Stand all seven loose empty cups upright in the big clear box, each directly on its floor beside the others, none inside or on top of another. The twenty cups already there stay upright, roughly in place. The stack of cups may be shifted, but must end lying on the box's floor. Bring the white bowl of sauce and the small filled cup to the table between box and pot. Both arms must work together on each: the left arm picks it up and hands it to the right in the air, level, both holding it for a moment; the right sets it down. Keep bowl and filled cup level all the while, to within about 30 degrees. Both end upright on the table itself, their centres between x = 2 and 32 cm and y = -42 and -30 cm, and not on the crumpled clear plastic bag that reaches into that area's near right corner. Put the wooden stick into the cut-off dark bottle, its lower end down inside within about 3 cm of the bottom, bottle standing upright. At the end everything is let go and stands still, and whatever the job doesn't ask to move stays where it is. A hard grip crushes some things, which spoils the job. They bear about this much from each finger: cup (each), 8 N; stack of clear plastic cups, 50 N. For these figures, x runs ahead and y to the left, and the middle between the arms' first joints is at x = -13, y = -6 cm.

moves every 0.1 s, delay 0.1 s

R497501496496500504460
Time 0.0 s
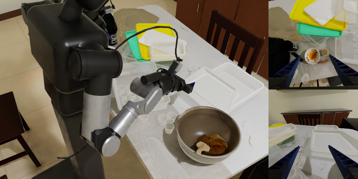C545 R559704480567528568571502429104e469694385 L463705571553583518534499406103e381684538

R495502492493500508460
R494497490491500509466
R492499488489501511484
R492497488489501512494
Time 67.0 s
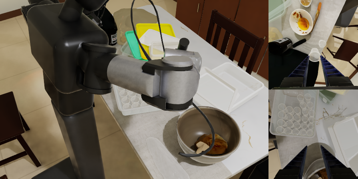C545 R540707457497590543594487532049e524613372 L429714581499600497433497425040e378615562

L534510456496499500500e514543512
L540506456499502500500e524542512
L542501459501504500500e532538511
L540496465503505499500e536531509
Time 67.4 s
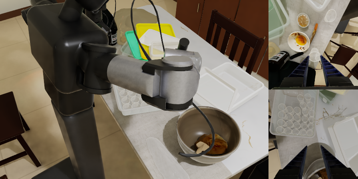C545 R540707457497590543594487532049e524613372 L443718563498600493435493424040e384632567

L536493472505505498500e535523506
L528493479505505498500e530515503
L517495487504503499500e520507502
L507498495e508502501
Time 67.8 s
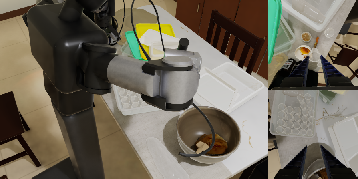C545 R540707457497590543594487532049e524613372 L456716553500600499431499428040e396641569

hold
hold
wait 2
L505502495499500499500e504502500
L519507483497499499500e519509500
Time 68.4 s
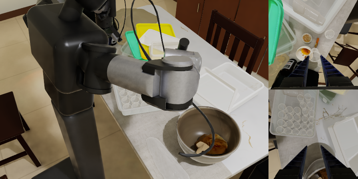C545 R540707457497590543594487532049e524613372 L458716552500600500431500428040e400642569

L536512467495498499500e539516498
L546514453495498499500e555517493
L548514446e565513487
L544512447501502501500e569506480
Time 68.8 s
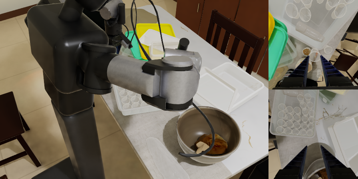C545 R540707457497590543594487532049e524613372 L473721536501600494433497426040e417647567

L536509453504503502500e564499476
L527507465506503501500e551495477
L516504481505502500500e530495484
L506501494e511497494
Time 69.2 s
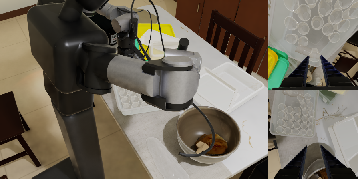C545 R540707457497590543594487532049e524613372 L487725519500600499431499428040e440648559

hold
hold
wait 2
L500506500
L500512500
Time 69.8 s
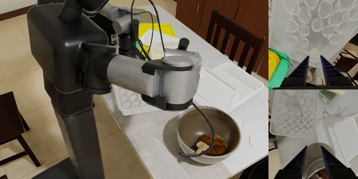C545 R540707457497590543594487532049e524613372 L488725518500600501430500428040e442647558

L498514499
L498514499
L499514499
L499515499
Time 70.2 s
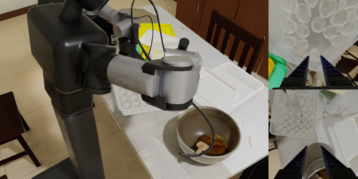C545 R540707457497590543594487532049e524613372 L488730518500600501431501428040e442650557

L499511499
L498511500
L499513500
L499510499
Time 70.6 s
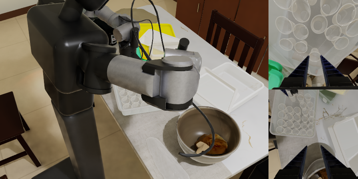C545 R540707457497590543594487532049e524613372 L488735518500600501431501428040e442653556

L499506499
L500505500
L499504500499501500514
L499502500500501500508
